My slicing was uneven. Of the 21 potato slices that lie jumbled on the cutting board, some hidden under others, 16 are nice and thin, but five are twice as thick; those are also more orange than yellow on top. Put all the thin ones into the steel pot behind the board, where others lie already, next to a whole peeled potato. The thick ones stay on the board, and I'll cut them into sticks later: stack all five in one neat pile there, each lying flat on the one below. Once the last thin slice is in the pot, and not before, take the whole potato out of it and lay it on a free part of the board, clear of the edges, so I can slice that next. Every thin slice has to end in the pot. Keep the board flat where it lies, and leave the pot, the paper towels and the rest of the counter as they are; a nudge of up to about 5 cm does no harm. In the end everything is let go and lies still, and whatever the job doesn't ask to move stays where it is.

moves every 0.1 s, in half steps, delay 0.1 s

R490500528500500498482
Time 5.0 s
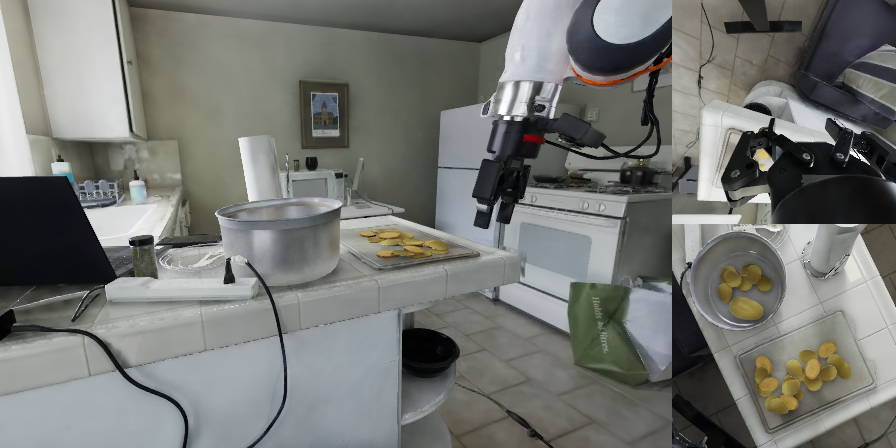C512 R567536389483598504430490430088e675435328

R482498557499500496482
R472496583499500494483
R465494602499498492500
R460496611499498490500
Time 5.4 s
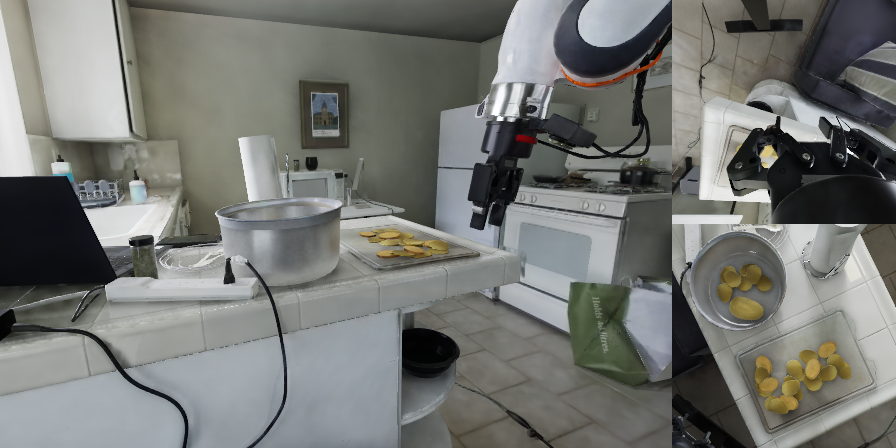C512 R566536395483598504429491430070e672434331

R459496607496498488500
R459496605496498488500
R461494605498498488500
R463492603499498490500
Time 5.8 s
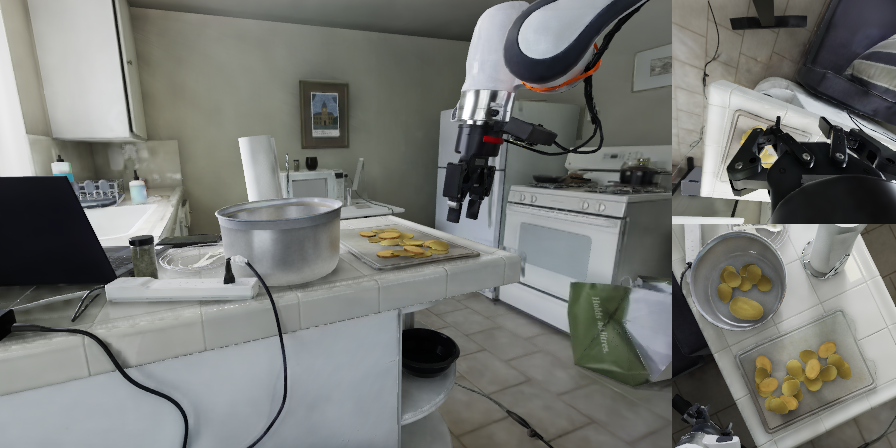C512 R560536411487599503428492431070e660433341

R463492605499496490500
R465490604499496490500
R465490604498496488500
R465490604498498488500
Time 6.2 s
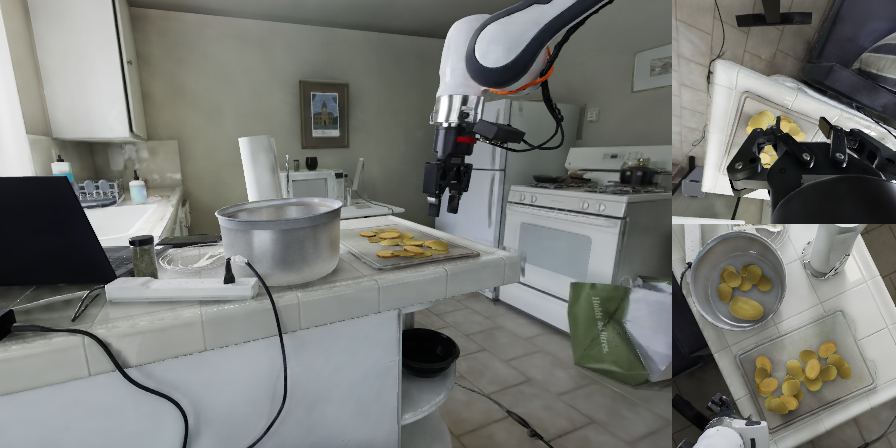C512 R556535423490599502428494430070e652434350

R463492605498498488500
R463492605499498490500
R463492607499496490500
R463492607499496490500
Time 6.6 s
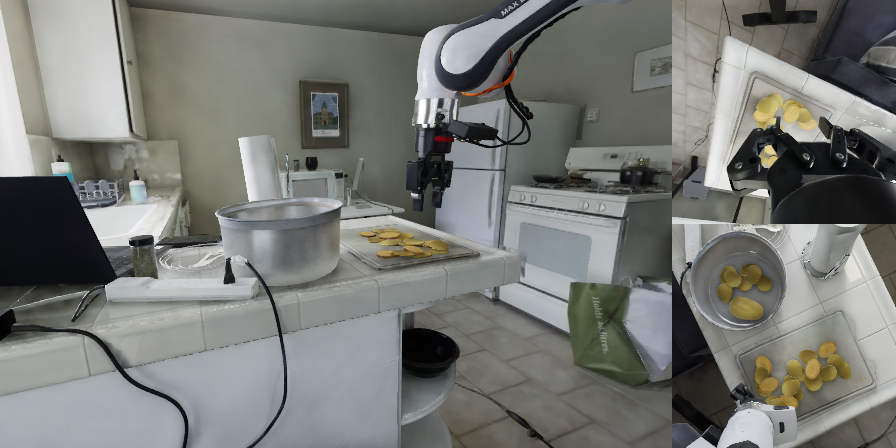C512 R551535436494600501428496431070e643437359

R465492602499496490500
R473492579499498492500
R476492570499498492500
R479492562499498494500
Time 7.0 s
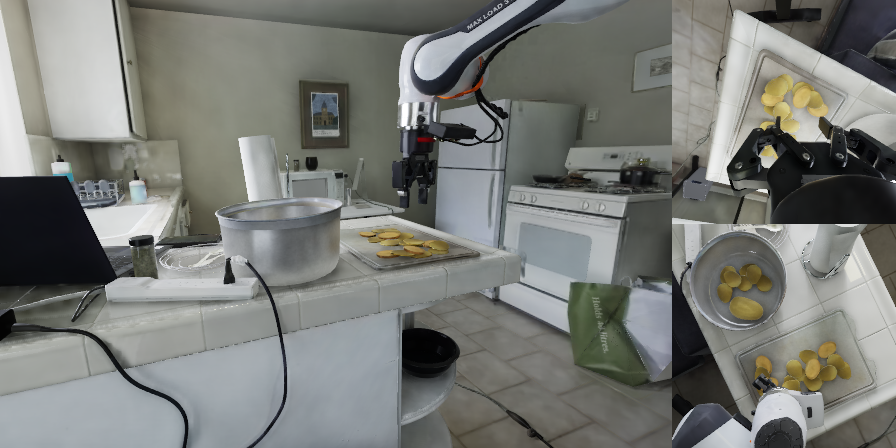C512 R547535448497600500428498431070e635442368

R482488557501496494500
R485488551501496494500
R488490544
R490490540
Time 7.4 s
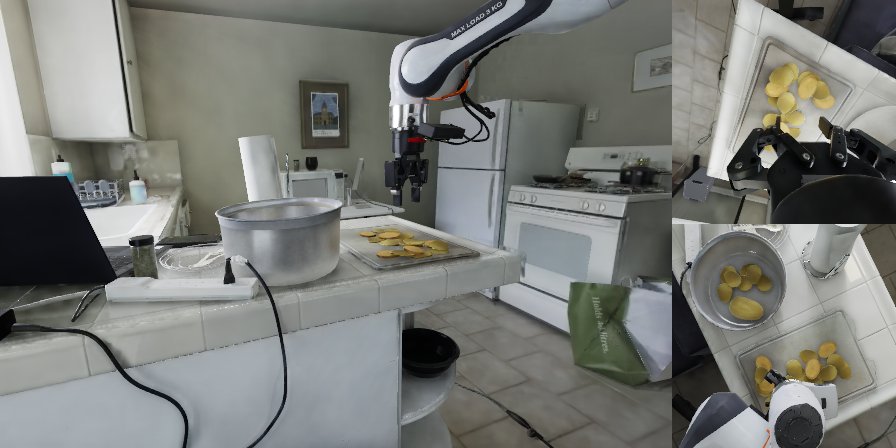C512 R545535455499600500428499430070e631446373

R491492538
R493492535
R496492529
R496490529
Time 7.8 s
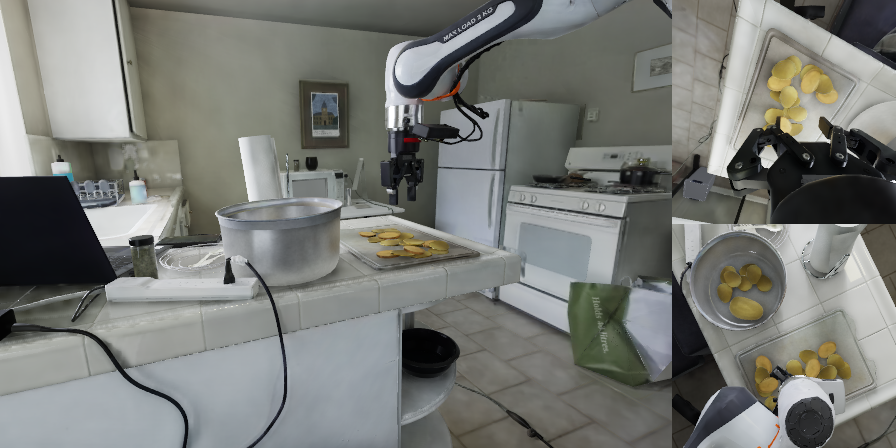C512 R543535458499600500428499430070e629449376

R496490529
R498490525
R499492520
R502492516
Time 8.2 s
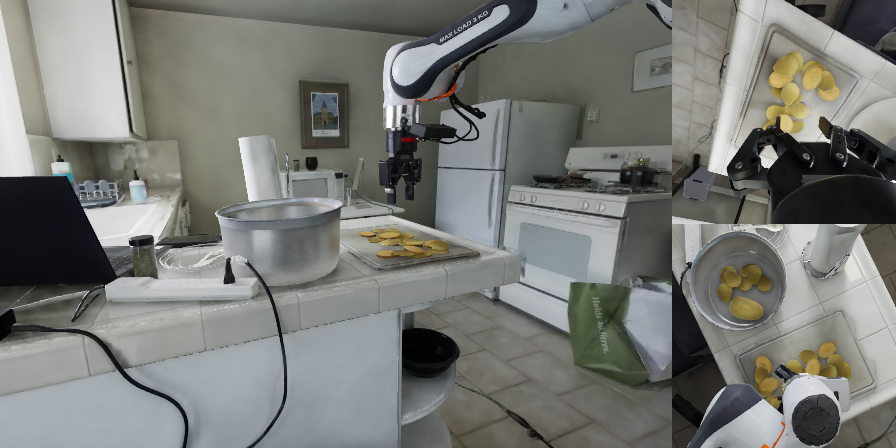C512 R542535460499600500428499430070e628450377

R502492514
R501492510
R501496506
R500498502
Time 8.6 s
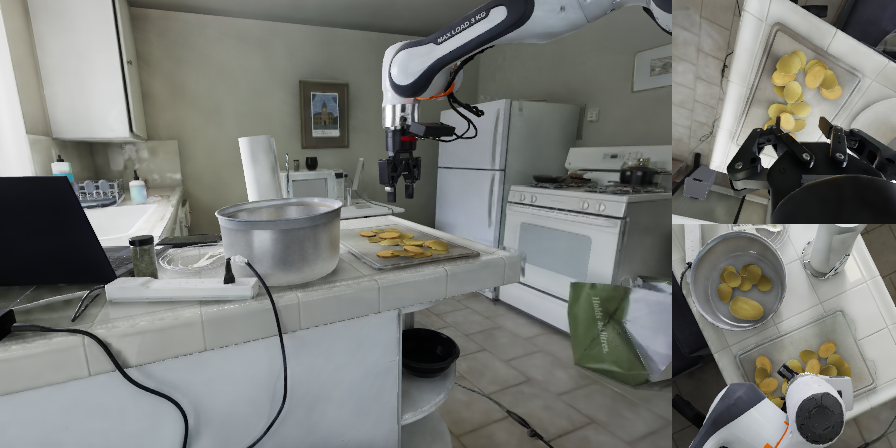C512 R543534462501600500429500430070e627451378

R500500500
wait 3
R512526488500512500500
R523548480502520498500
R532564473503528495500
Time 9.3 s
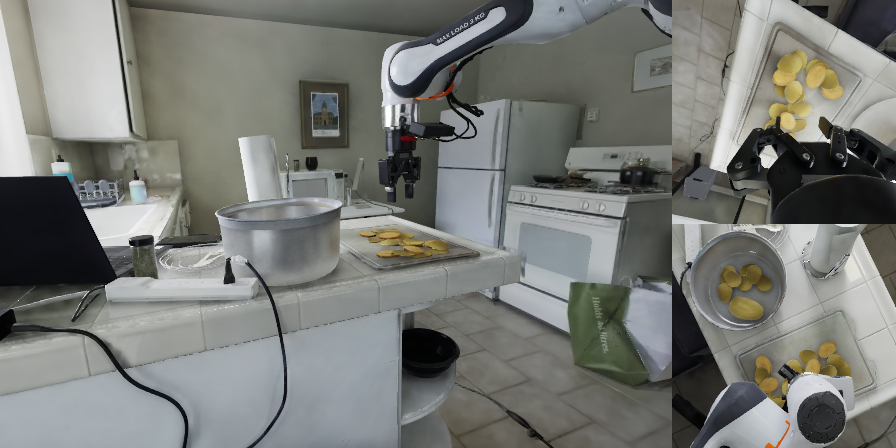C512 R543535462501600500428501430070e627451378

R525552478504522497500
R527544476506522499500
R525534476506520501500
R527530476508522501500
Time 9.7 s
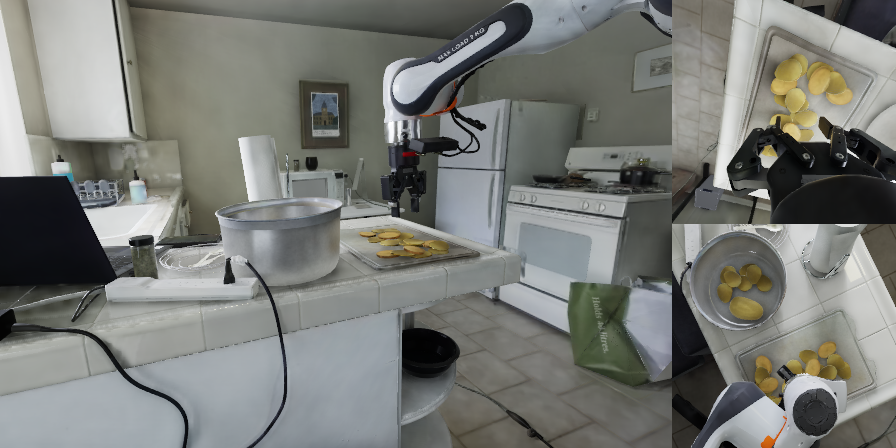C512 R546544460504600499422502438070e627451378

R526524474508520499500
R525518476506516499500
R523514476506514501500
R521512481506514501500
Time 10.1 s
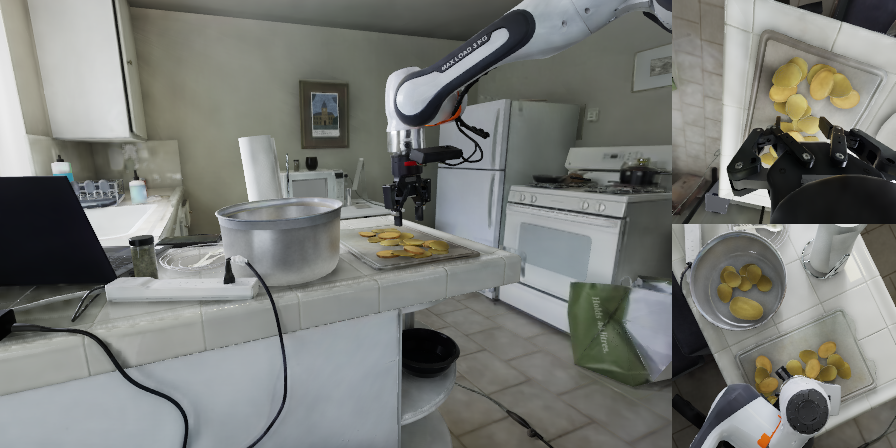C512 R548548459505600500418504442070e628450377

R524510482506514501500
R522510483506512501500
R521510481506510501500
R518506483506508501500
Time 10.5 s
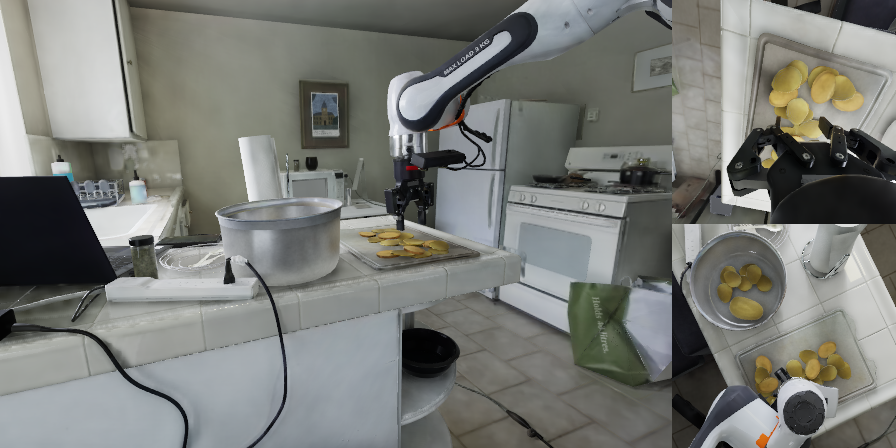C512 R549550458505600500417504445070e628450377

R516502485506508501500
R514498488506506501500
R512496488506506501500
R512494488506506501500
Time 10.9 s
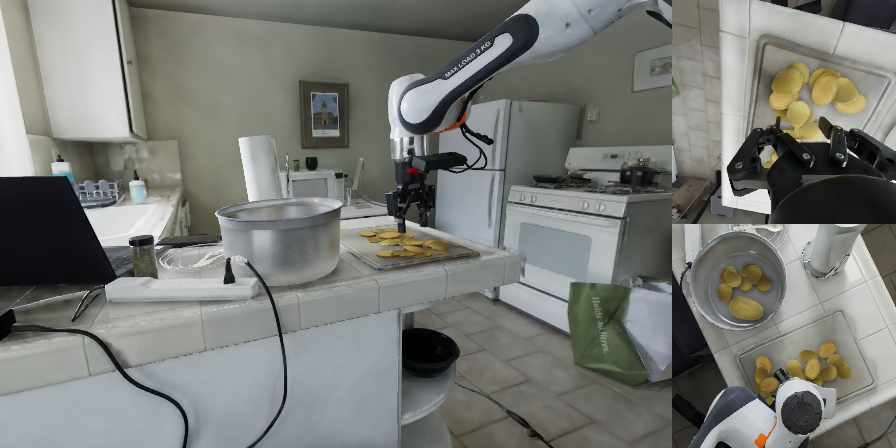C512 R550551457506600500417505445070e628449376

R512494488507506503500
R514496486504506501500
R514502486
R513506490
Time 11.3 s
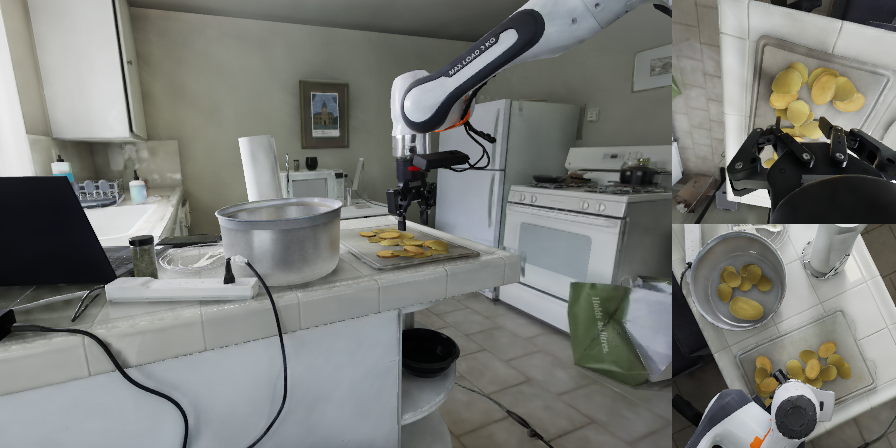C512 R550550456504600503415505447070e629448375

R505508495
R500508502
R497506505
R495502505
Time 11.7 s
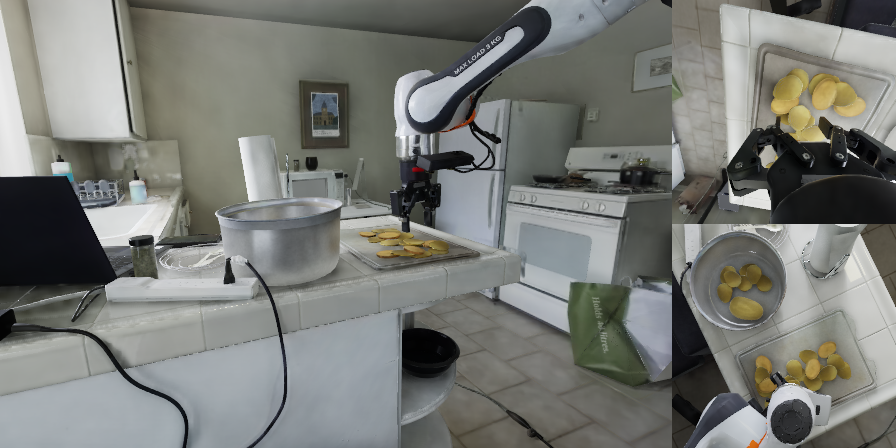C512 R552551455505600503415505448070e630447373

R495502505
R495502505
R495502505
R495502505
R495502505
R495502505
R495502505
R495500505
R496500503
hold
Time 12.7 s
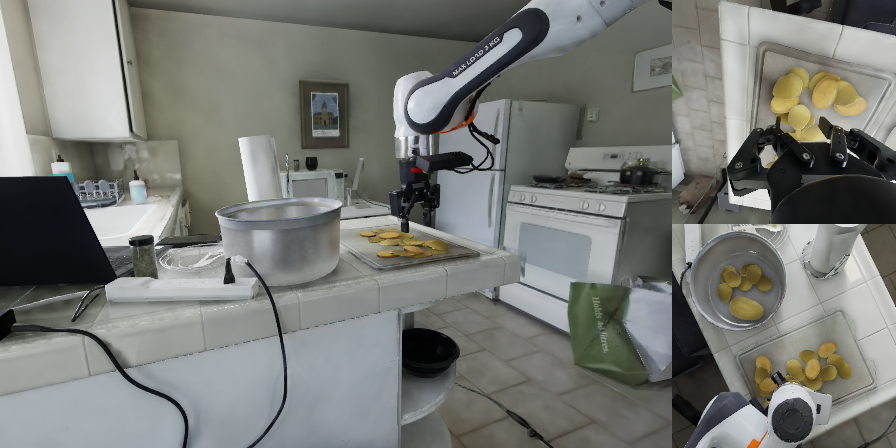C512 R551551456505600503415505448070e630447374

hold
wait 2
R500512498502500500500
R496524501504500501500
R494532501
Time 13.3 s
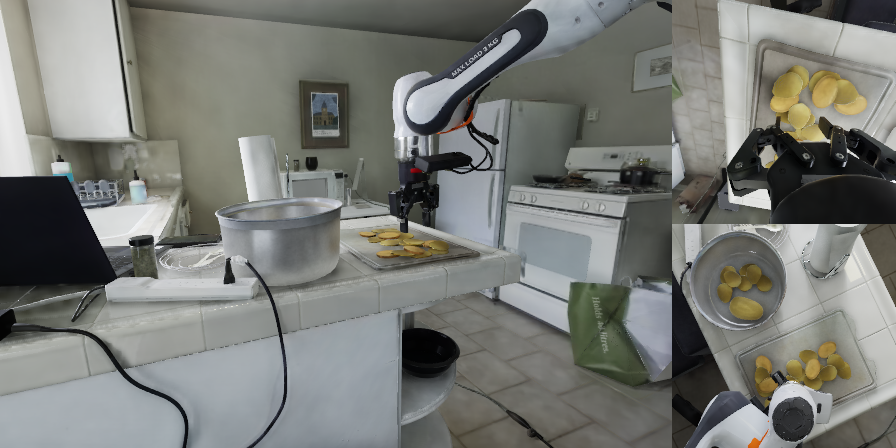C512 R551551456505600503415506448070e629448374

R494538501
R498536498
R499530496
R501522496
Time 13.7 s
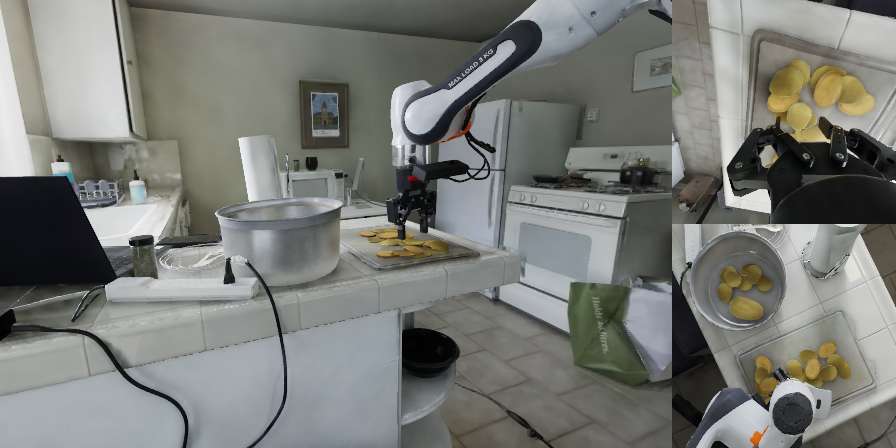C512 R550556457504600504415506448070e628449376

R501518496
R501514496
R503514495
R503514495
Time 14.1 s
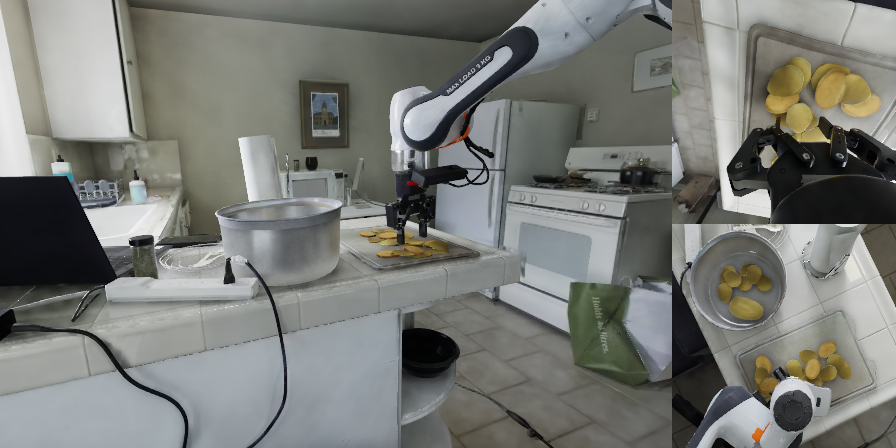C512 R549558457504600504415506448070e627450376

R503516495
R505516493
R507516493
R509512493500500502494
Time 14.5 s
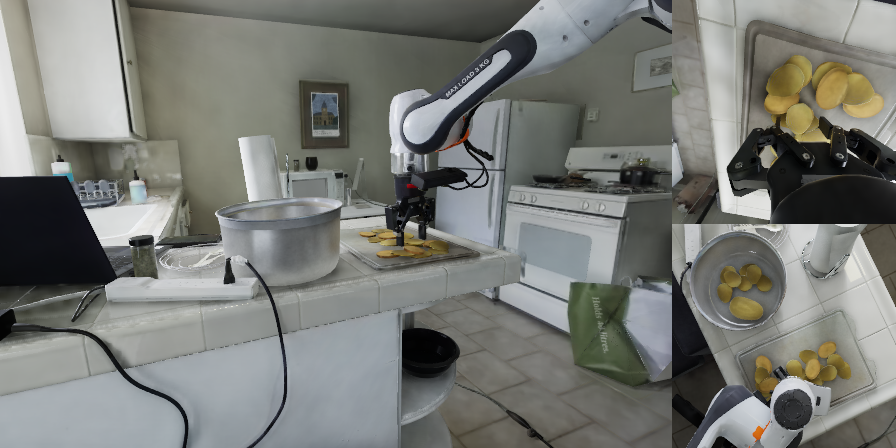C512 R549560458504600504415506448070e626451377

R509508491500500502494
R509506491500500502488
R511506490500500502493
R511506490500500502487
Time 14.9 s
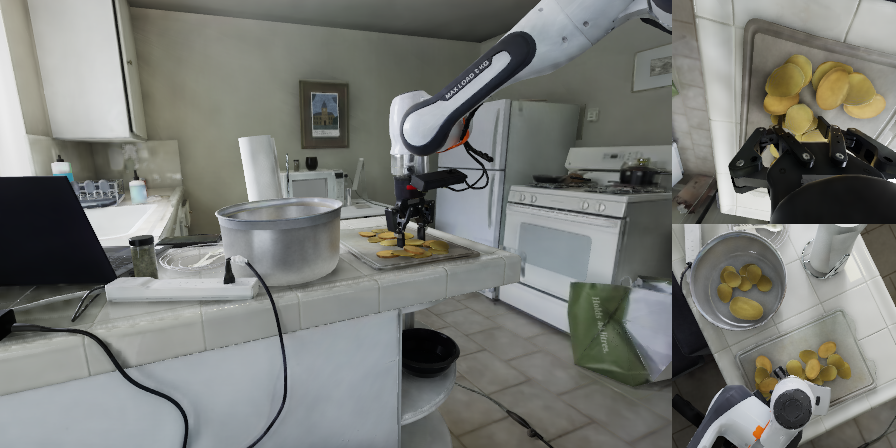C512 R549560458504600504415506448061e626451377

R515508490500500500492
R514508488500500500486
R516508487500500500486
R516508487500500500478
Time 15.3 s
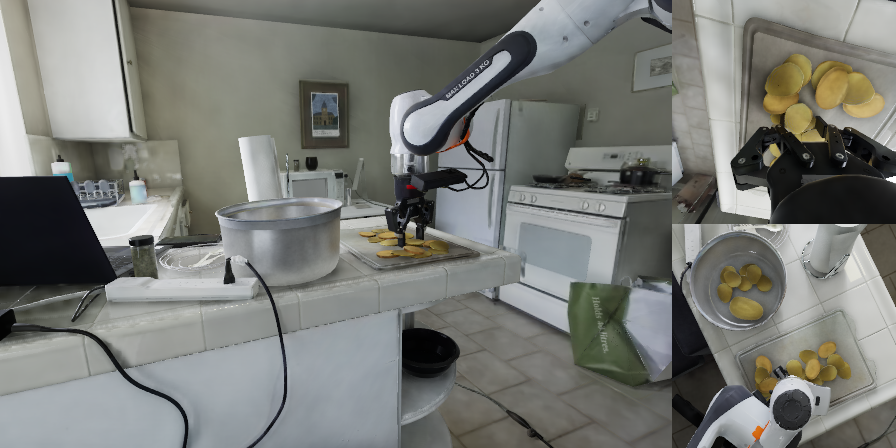C512 R548560458504600505415505448057e627450377

R516508487500500500478
R516508487500500498478
R516508487
R516508487
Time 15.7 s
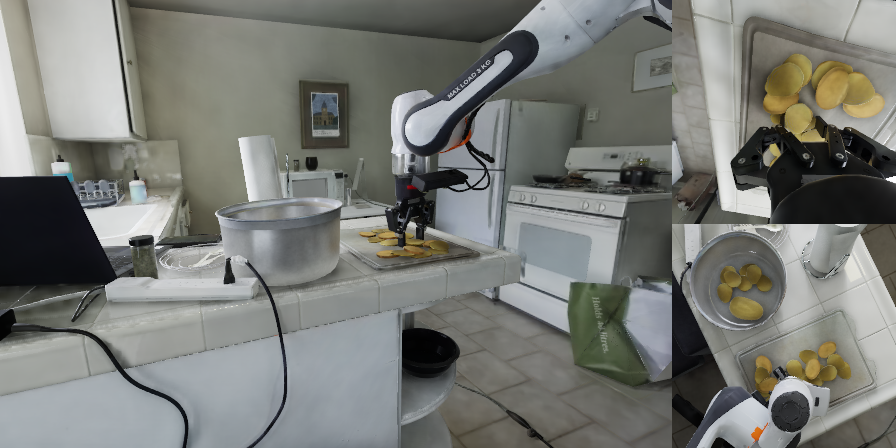C512 R548560458503600505415505448057e627450376

R516508487
R516508487
R516508487
R514508488
R513500490
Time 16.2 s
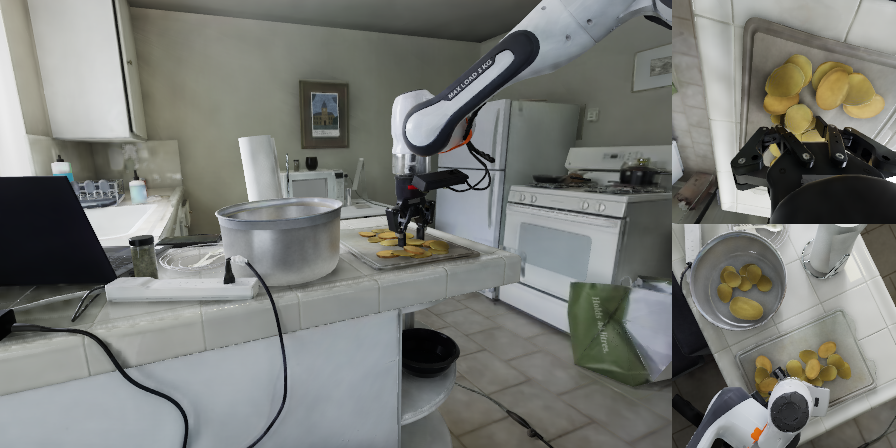C512 R549560457503600506415505447057e627450376

R509492493
R507474493
R505456493
R503446493
R501440496
R497444496
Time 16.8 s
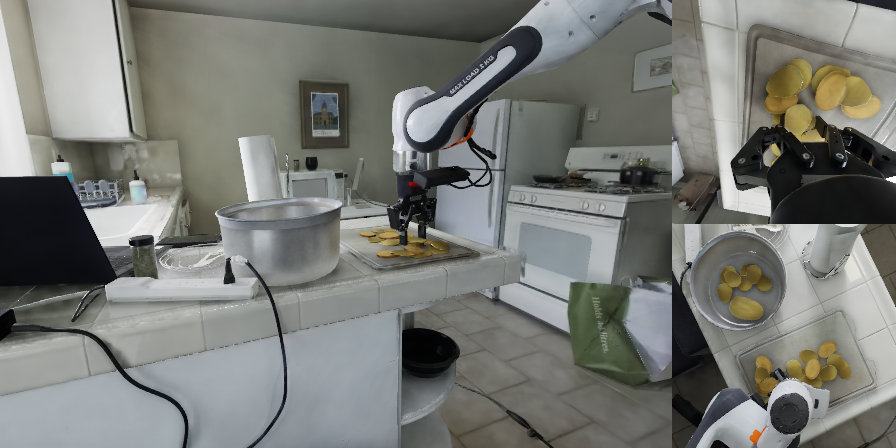C512 R550558457503600505415506448057e628449375

R495454497
R494466499
R494474499
R494480501
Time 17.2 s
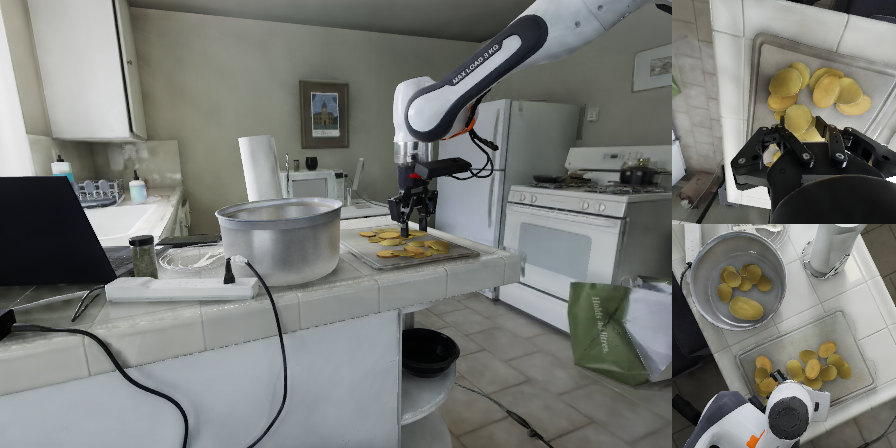C512 R550554456503600505415506448057e629448374

R494480501
R494480501
R494480501
R494482501
R494486501
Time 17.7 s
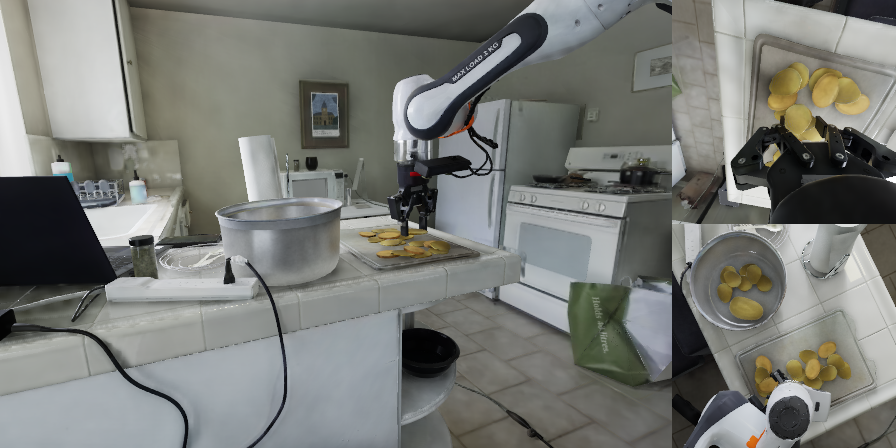C512 R550552456504600505415506448057e629448374

R496494501
hold
hold
hold
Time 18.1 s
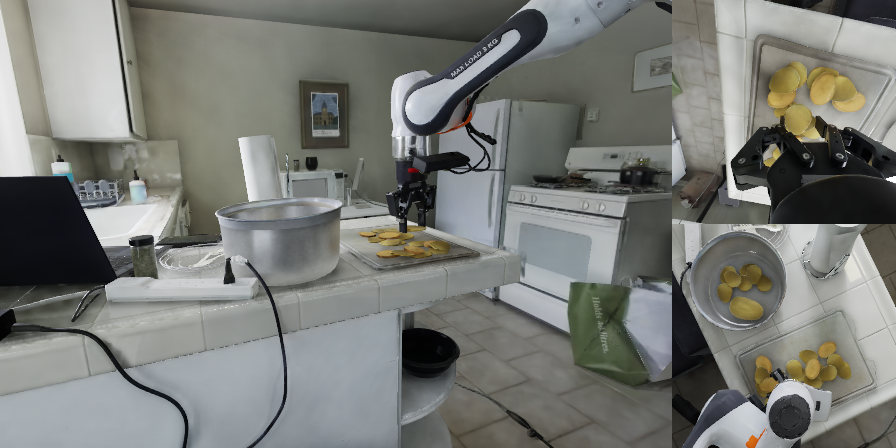C512 R549551457504600505415506447057e629448374

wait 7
R468474487501516504490
R433442474501530510490
R403414462502540514490
R388398454500544516490
R386394452498546516490
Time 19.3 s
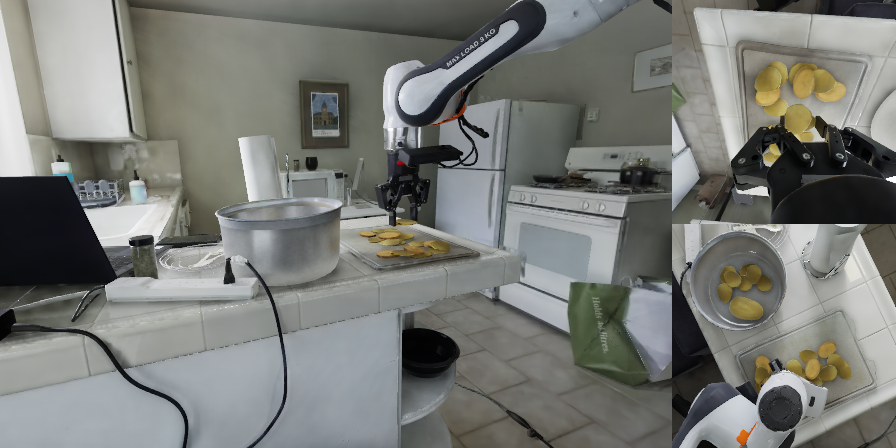C512 R541544453501600507408504461057e628448372

R386396454496546517490
R395414461494542517490
R400434466494538515490
R405452472494534513490
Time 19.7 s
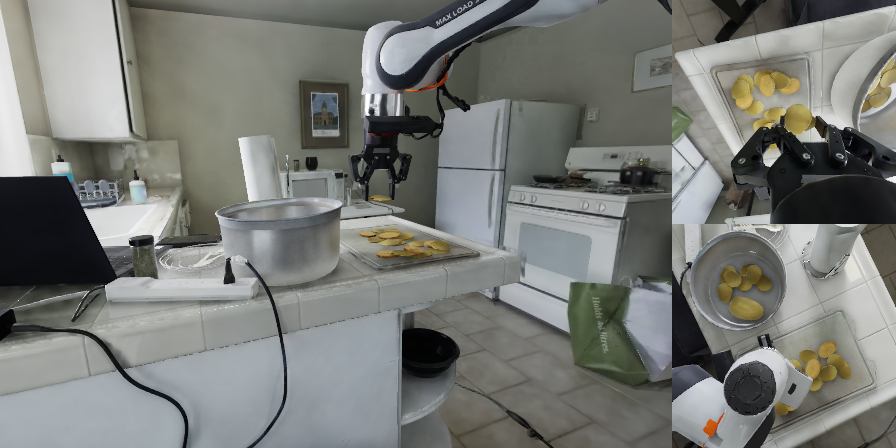C512 R526529446496600509402497483057e625448370

R429474482494522511490
R424480481494522511490
R420480478494524511490
R408476469494528513490
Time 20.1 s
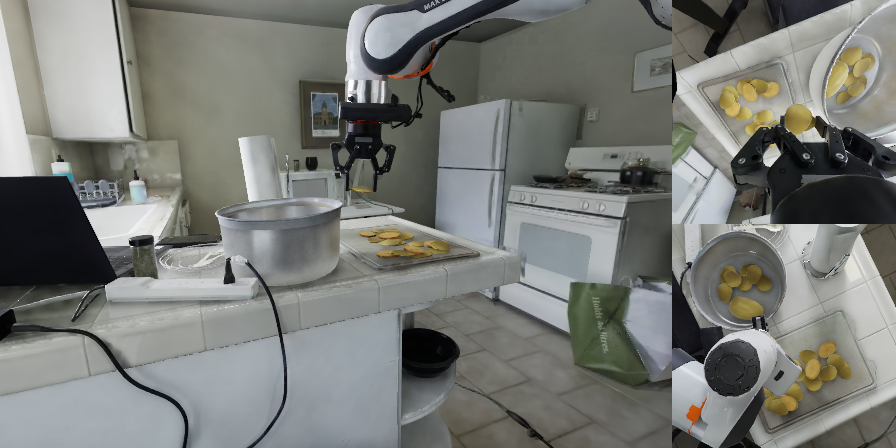C512 R514523442492599509400492499057e620451370

R423480473494520511490
R419484472494522511490
R415490470492524511490
R406490465492528511490
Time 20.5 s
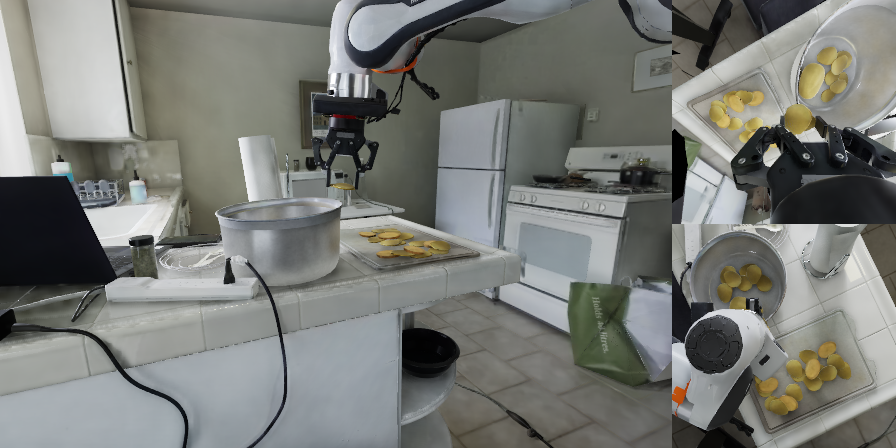C512 R504521437489599510401488511057e614455370

R423494475493520509490
R419496472494520511490
R413496473494524513490
R404496468492528513490
